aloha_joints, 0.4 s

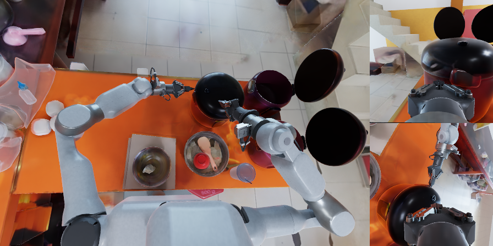R joints 78 3 -83 128 10 -22 -67, 464 -236 364, 66 27 -70, 65 28 71, 0. L joints 157 71 -95 -61 -86 -14 32, 618 -163 163, 20 -95 -24, -98 -21 1, 0. Camera 154 25 1076, 28 -14 -95, -1 -99 15
[2.742, 1.244, -1.666, -1.059, -1.502, -0.238, 0.556, 0.00, 1.369, 0.058, -1.450, 2.233, 0.179, -0.377, -1.168, 0.00]

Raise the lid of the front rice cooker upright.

[2.726, 1.260, -1.639, -1.067, -1.517, -0.246, 0.541, 0.00, 1.369, 0.058, -1.450, 2.233, 0.179, -0.377, -1.168, 0.00]
